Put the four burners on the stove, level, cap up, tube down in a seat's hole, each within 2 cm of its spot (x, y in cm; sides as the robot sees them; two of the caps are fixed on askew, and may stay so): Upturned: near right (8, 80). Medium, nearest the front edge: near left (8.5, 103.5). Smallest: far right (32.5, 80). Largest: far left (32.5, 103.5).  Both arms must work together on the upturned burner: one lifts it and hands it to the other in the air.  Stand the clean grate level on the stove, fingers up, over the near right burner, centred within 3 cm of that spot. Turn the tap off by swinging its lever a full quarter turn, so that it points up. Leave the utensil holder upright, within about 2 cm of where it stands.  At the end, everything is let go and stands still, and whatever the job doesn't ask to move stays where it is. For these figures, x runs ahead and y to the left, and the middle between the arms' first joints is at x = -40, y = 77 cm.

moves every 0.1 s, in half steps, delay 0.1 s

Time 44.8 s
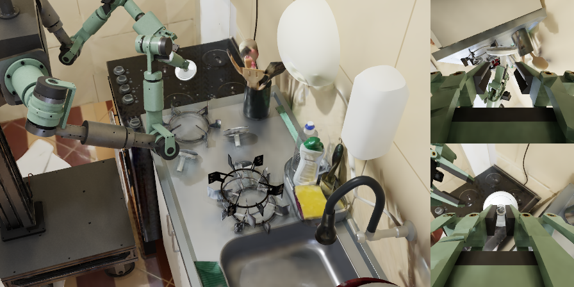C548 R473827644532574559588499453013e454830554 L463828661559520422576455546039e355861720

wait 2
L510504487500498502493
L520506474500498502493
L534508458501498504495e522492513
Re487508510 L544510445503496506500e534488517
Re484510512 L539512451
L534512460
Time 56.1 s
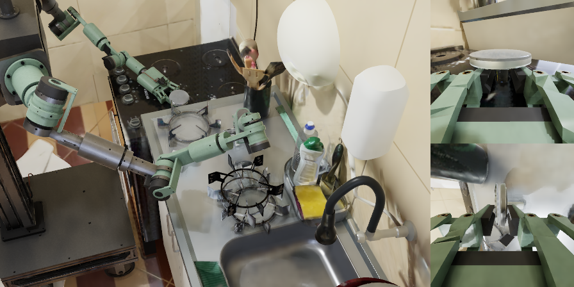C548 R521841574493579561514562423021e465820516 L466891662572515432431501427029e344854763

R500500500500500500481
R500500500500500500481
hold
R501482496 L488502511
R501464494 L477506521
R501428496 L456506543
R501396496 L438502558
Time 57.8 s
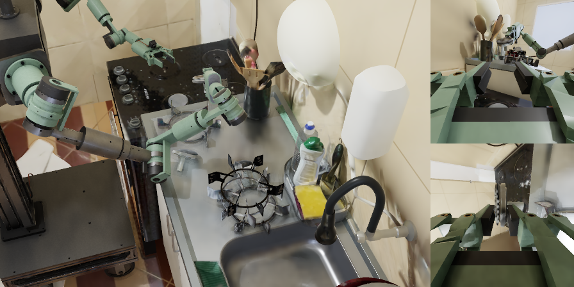C548 R491822622485550585510586451021e451834547 L457845676558479421419490443039e352833788

R429508609523496507490 L513446496489506492500e521498493
R428508611523496507490 L506468497494504497500e509502495
R439506595522498505490 L504486499
R447506580518498504490 L502496500
R465504554512498504490
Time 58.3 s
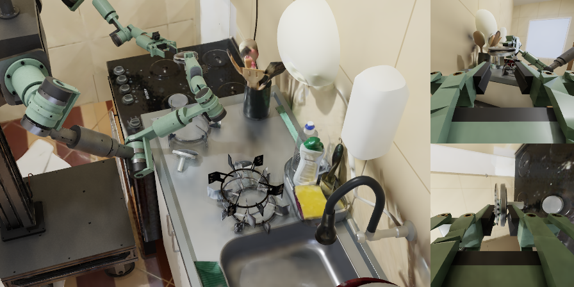C548 R474824649480532593506595469021e434844560 L459838675555474420416490446039e356832788

R480502532506498503490
R490502515
R497500504e499504490
Re504504488
hold
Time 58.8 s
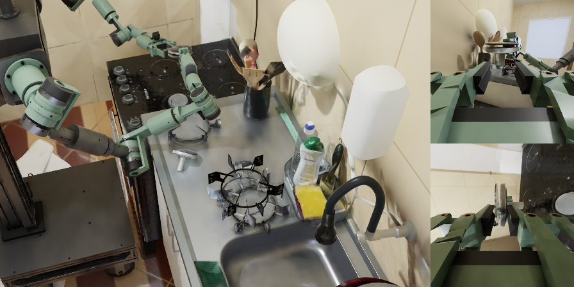C548 R471824653479529593506596471021e429846562 L459838675555474420416490446039e356832788

hold
hold
L510496487500500500493
L520492472500500502493
L532484454499502504495
L542478441499502506500
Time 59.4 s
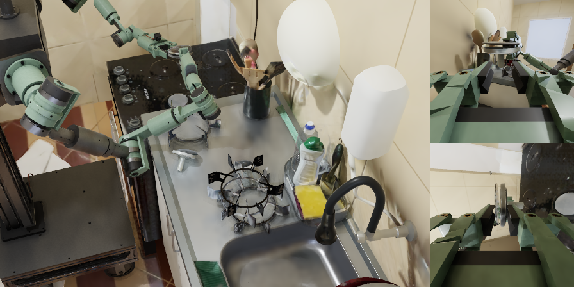C548 R471824653479529593506596471021e429846562 L462836671554474420416489447031e359833786

Re504506484 L538476445
Re505506480 L532478456
L523484467
L517488476
L510494487502500500469
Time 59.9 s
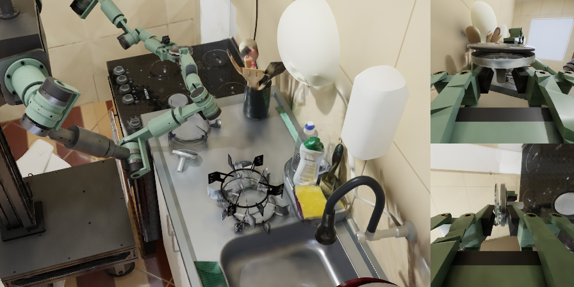C548 R471824653479529593506596471021e430846560 L471831659554475420416487447031e368834778

L503496496502500500469
L500500500500500500481
L500500500500500500481
L500500500500500500481
hold
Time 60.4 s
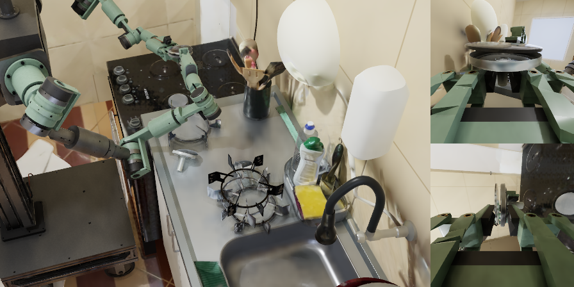C548 R471824653479529593505596472021e430846560 L472831658555476420416487447020e369834777

R500500500500500500527
R500500500500500500527
R500500500500500500524
R500500500500500500507
hold
hold
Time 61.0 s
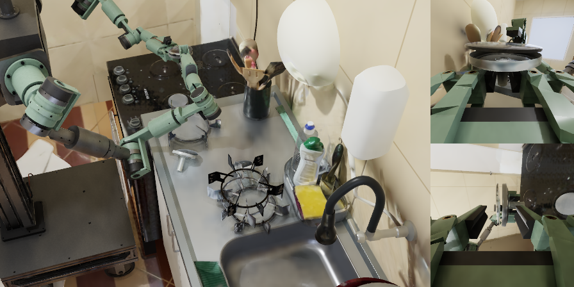C548 R471824653479529593505596472046e431846559 L472832658555477420416487447020e369834777

hold
R502496482
R507490465
R521490432493494491500 L506508515502498500490
R531490405488486482500 L512514528504494503490
R541504403476476467500 L527528556505484505490
R546520409468470453500 L539544584509478507490
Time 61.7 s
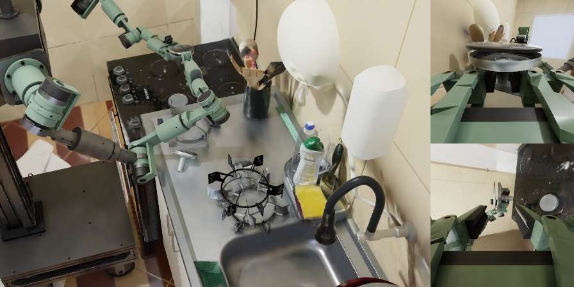C548 R476822637475538589518592466046e441842551 L474833663558478421419487443020e367835778

R548522412464468451530 L545552597511474510490
R548522412464466451530 L547552601511472508490e451522505
R546522411464466453522 L547554603511474508490
R548522412464468453506 L547554603513474510490
R550520412464466453500 L547554603513472510490
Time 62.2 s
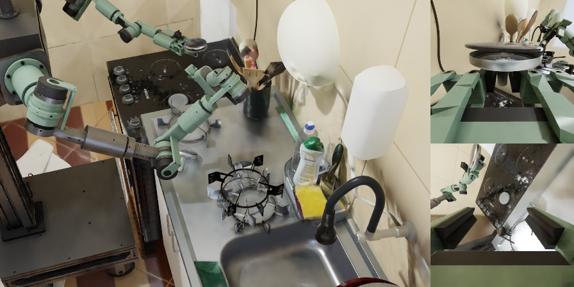C548 R488829613477575562568558455075e463823538 L487847690577491437436490424020e356839781

R548522410464466453500 L547552603511472508490
R549522408463464459500 L545554601509472507490
R551522406458460464500 L545556603511472510490
R549520406456458470500 L546552605511474510490
R549520404453458475500 L547552601509474507490
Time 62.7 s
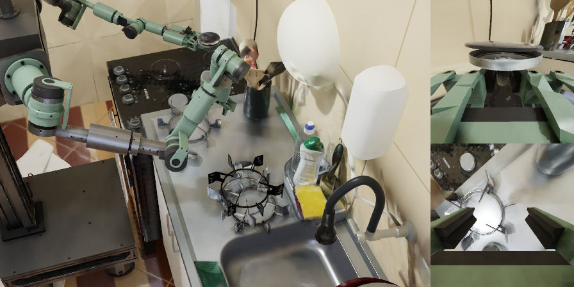C548 R501836589495597524596511476075e472810528 L500861718591504459459496409019e349846775

R549518406452458481500 L541554586509476507490
R547516407449456487500 L533556573507480507490
R547516407447458491500 L519562539504490503490
R544516411449460491500 L508568515502496500490
R544514415453462492500 L504550503
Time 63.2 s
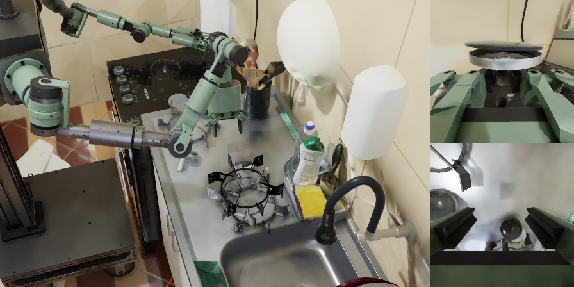C548 R516841561511596474597495523075e475804529 L508879736596510475475501403019e351851766

R541514423455466492500 L502530500
R527510447469476494500 L500512498
R516506468482486496500
R508502485492494499500
R501500496e495510505
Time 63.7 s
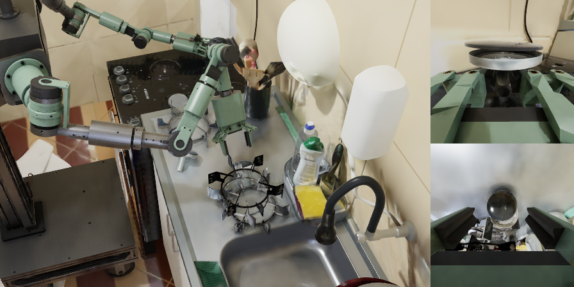C548 R522843548522586454590500543075e475805526 L508883737596510476475501403019e353850766

Re495510505
hold
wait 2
R500502498 L500502500
R503504496
R503504496 L500504500
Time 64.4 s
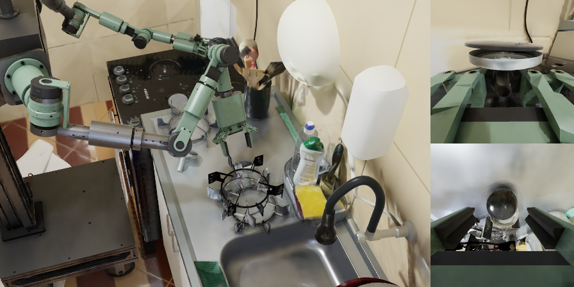C548 R522843548522586453590500543075e474807526 L508883737596510476475501403019e353850766

R500504498 L500504498
R500504498e491520509 L500504498
R502504498500498500500e488522511 L500504500
R502504498 L500504500
R500504498 L500504500
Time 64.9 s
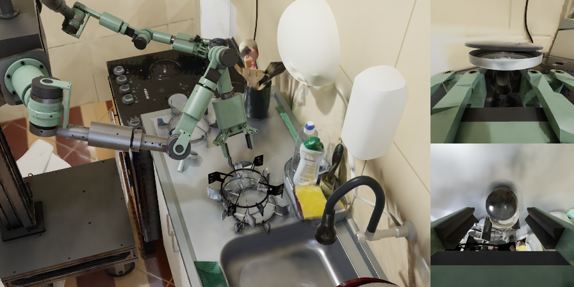C548 R523844547522586454590500543075e473809527 L508884737596510476475501403019e353850766

R500504498 L500504498
R502504498 L500504498
R502504498e491518509 L502504500
R503504496e488520511
R500506498500500498500 L500502498
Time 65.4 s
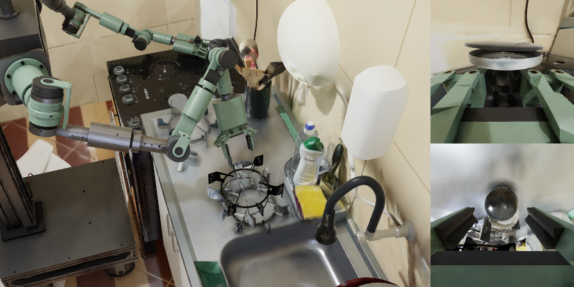C548 R523845546522586454590500543075e472811528 L508885737596510476475501403019e354850766

R500504498 L500504498
R500504498 L500504500
R502504498 L500502500
R502504498 L500504500
R500504498e490514511 L500504500
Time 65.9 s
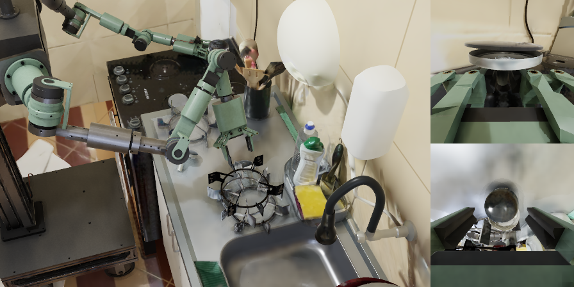C548 R523846546523586454590500544075e471813528 L508886737596510476475501403019e354850766

R500504498500498500500e490516513 L500504500
R500506498 L500504500
R503504496 L500504500
R502504498 L500504500
R500504498 L500504500
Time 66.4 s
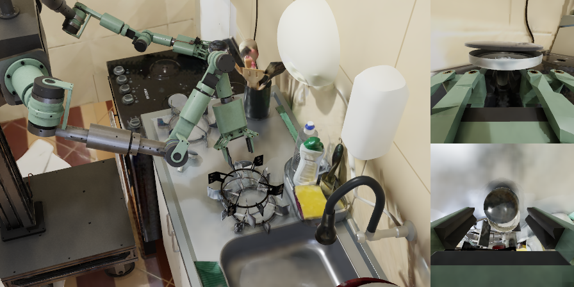C548 R523847546523586454590499544075e470815529 L508887737596510476475501403019e354850765

R500504498e492512511 L500504500
R502504498e492512513
R500504500 L500504500
R500504498 L500504500
R503504496 L500504500
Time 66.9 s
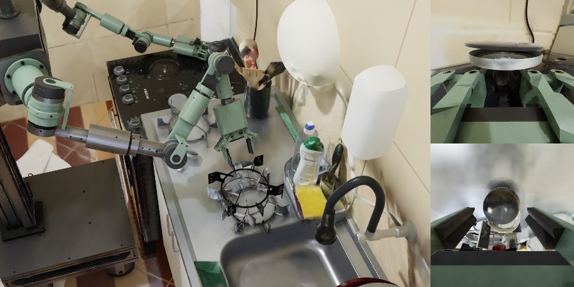C548 R524848545523586454590500544075e469817530 L508888737596510476475501403019e355850765

R502504498 L502504500
R502504498e492510511 L500504500
R502504498e492512511 L500504500
R500506498 L500504500
R500504498 L500504498
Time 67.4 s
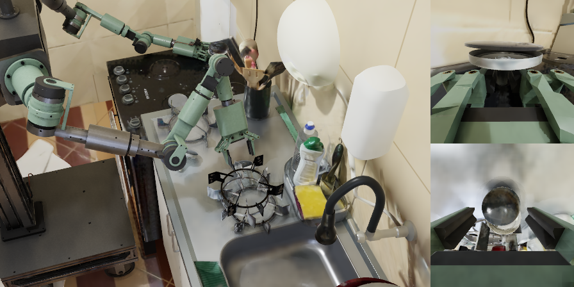C548 R524849544523586454590500544075e468819531 L508889737596510476475501403019e355850765

L500502500
R500504498 L500504500
R503504496
R502504498e492510511 L500502502
R500504498e490512513 L500504500
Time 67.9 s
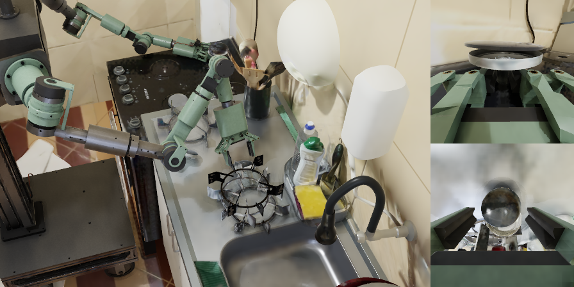C548 R524850544523586454590499544075e467819531 L508890737596510476475501403019e355850765

R500506498
R502504498 L500502500
R500504498 L500504500
R501504496
hold
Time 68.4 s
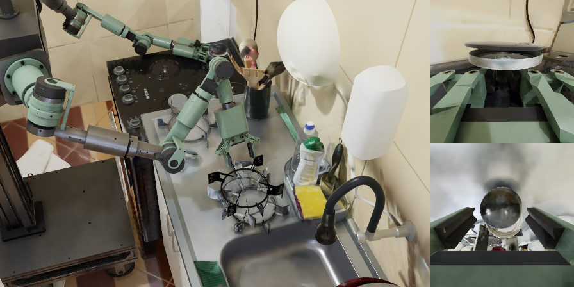C548 R525851543523586454590499544075e466821532 L508891737596510476475501403019e356850765

R502502498e492508511
R502504498e492510513
R500506500
R500504498
R500504498
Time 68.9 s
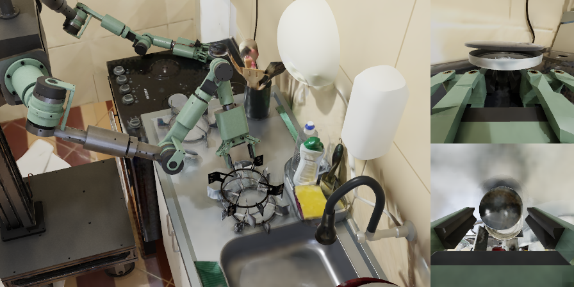C548 R525852543523586454590499544075e465823533 L508891737596510476475501403019e356850765

R500504498
R502504498
R502504498
R500504498
R501504496e492508511
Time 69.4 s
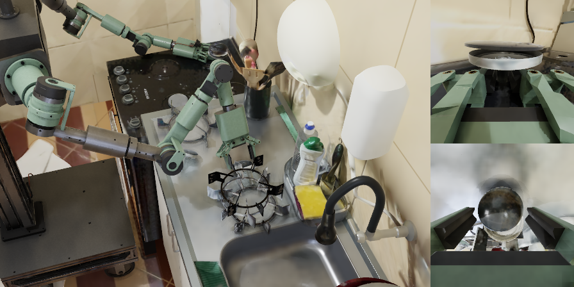C548 R525853542523586454590499544075e464823533 L508891737596510476475501403019e356850765

R502504498e492508511
R500504500
R500504498
R501504496
R503504496
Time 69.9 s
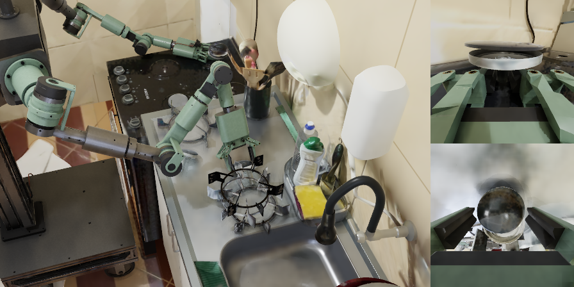C548 R525854542523586454590500545075e463825534 L508891737596510476475501403019e356850765

R502502498
hold
hold
hold
R500500500498500500480 L500500500500500500514
R500500500498500500480 L500500500500500500513
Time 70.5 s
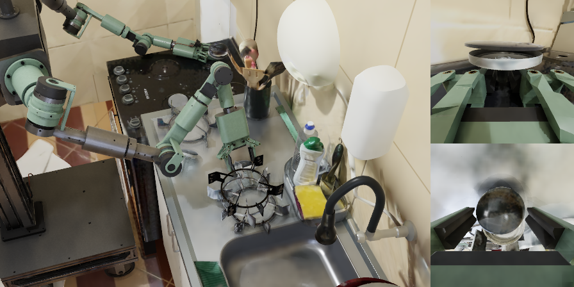C548 R526854542524586454589499545073e463825534 L508891737596510476475501403019e356850765

R500500502500500500485 L500500500500500500511
R500500500500500500486
R500500500500500500487
hold
hold
R498490512 L483502506
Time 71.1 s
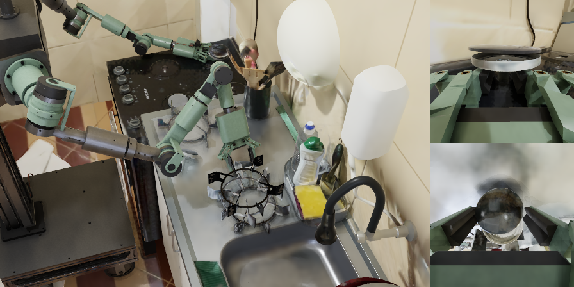C548 R526854542524585454590499544070e463824534 L508891737596510476476501403029e355850765

R497478524 L466504510
R486462543506498499490 L436506514
R478450558513498496500 L412504524
R460440571528496488500 L404488511500504502511
R500500500500500500500 L500500500500500500511
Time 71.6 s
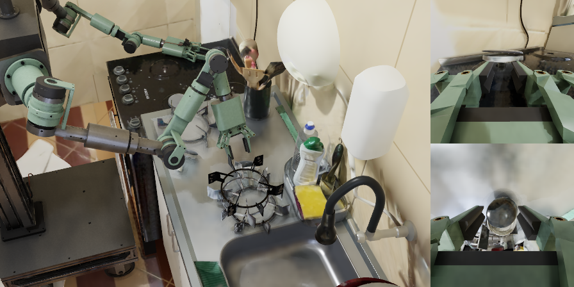C548 R520843554529589464588490546054e465821539 L491889739596510474474500404032e342851769

R500500500500500500500 L500500500500500500508
R485480520511500495500 L469492502
R495492509 L492482485
L497496496e496500501
hold
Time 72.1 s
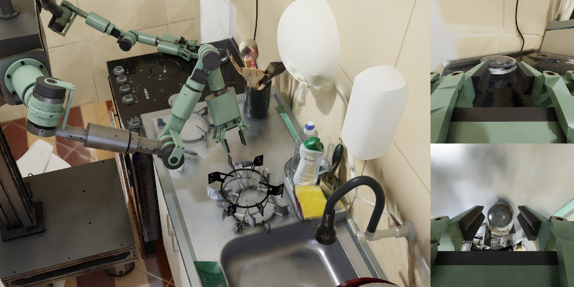C548 R520843555528589465589490545054e464821540 L491888738596509473473501404041e338851771

hold
hold
hold
R506502489496500501522
R513504478492500503522
R521508464487500504516
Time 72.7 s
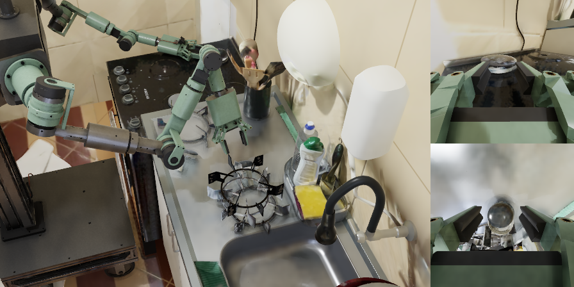C548 R521844552526589462589493545071e465821539 L491888739596509474473501404041e338851771

R524510457483500506505
R519514464487500504500
R514518474494500501500
R508518483
R506516489e489514505
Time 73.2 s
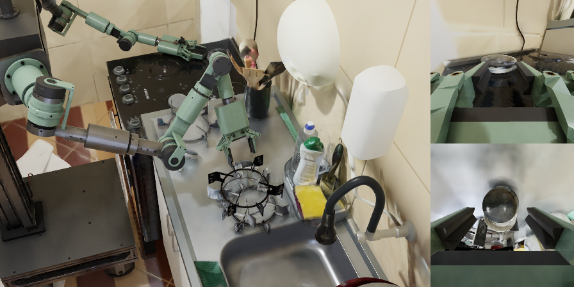C548 R525847545524586454589499546075e466821536 L491888739596509474473501404041e338851771

R503510494e493510509
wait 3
R500500498
R500502498
R502504498
R503504496
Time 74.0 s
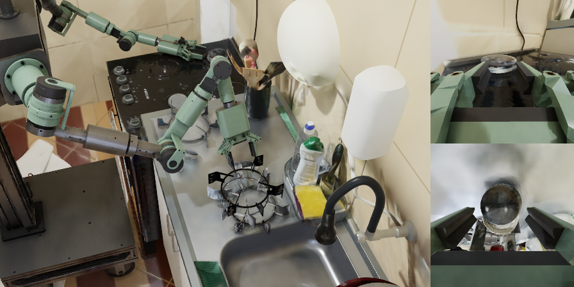C548 R526849543524585454589500546075e464823536 L491888739596509474473501404041e338851771

R501504496
R500504498e495504509
Re494504513
R500504498
R503504496
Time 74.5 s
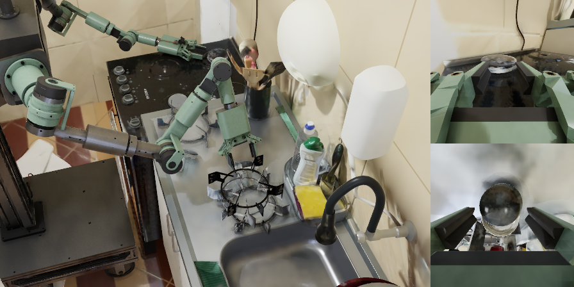C548 R526850542524585454589500546075e463824537 L491888739596509474473501404041e338851771

R503504496500502502500
R500504498
R500504498
R503504496
R503504496
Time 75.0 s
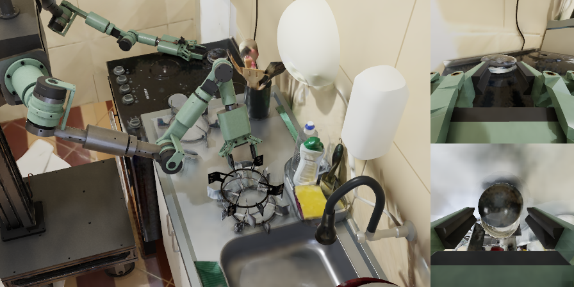C548 R527851542523586454589500545075e463824537 L491888739596509474473501404041e338851771

Re493506509
R500502498e493506509
R500504498
R500504498
R500504498
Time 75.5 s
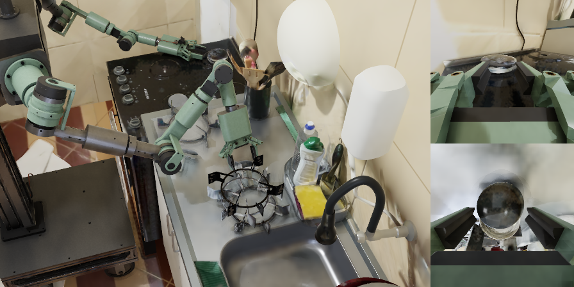C548 R527852541523586454589500545075e462825538 L491888739596509474473501404041e338851771

R503504496
R503504496
R500504498
R500504498
R500504498
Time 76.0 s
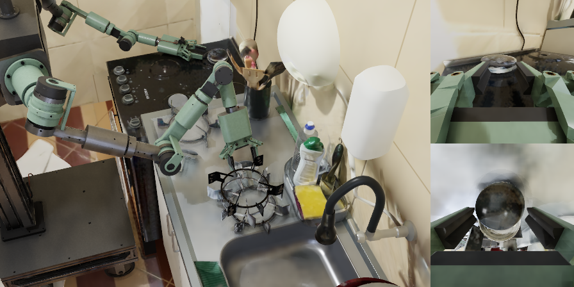C548 R527853541523586454589500545075e462825538 L491888739596509474473501404041e338851771

R500504498
R503504496e493506507
R503504496e493506509
R500506498
R500504498
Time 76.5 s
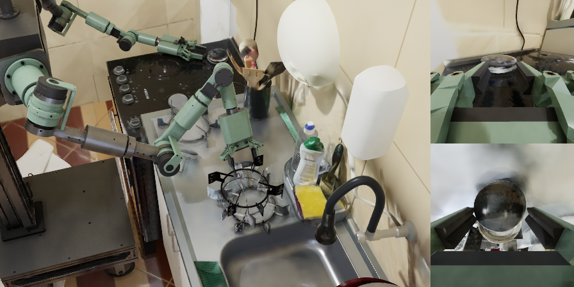C548 R528854540523586454589500545075e461826539 L491888739596509474473501404041e338851771

R500504498
R500504498
R500504498
R501504496
R503504496
